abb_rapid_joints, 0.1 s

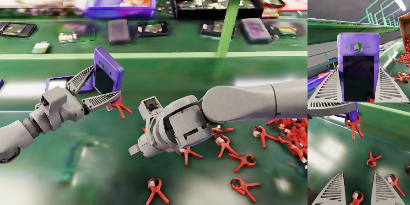R joints 11 -45 -105 -131 140 -21 -62, 457 21 136, 40 25 -88, 47 -88 -4, 86. L joints 15 76 110 -98 -55 -42 -3, 626 146 249, 71 -71 0, -68 -68 -29, 109. Camera 28 4 813, 67 -1 -75, -2 -100 0
T_ROB_R: MoveAbsJ [10.9,-44.6,-104.9,-130.8,139.5,-21.0,-62.0], vmax, fine, tool0;
T_ROB_R: g_MoveTo 86.3;
T_ROB_L: MoveAbsJ [15.4,76.4,110.0,-98.2,-55.0,-42.2,-3.3], vmax, fine, tool0;
T_ROB_L: g_MoveTo 109.5;

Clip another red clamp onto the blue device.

T_ROB_R: MoveAbsJ [12.9,-43.0,-108.2,-132.6,141.2,-15.2,-63.6], vmax, fine, tool0;
T_ROB_R: g_MoveTo 88.2;
T_ROB_L: g_MoveTo 69.9;
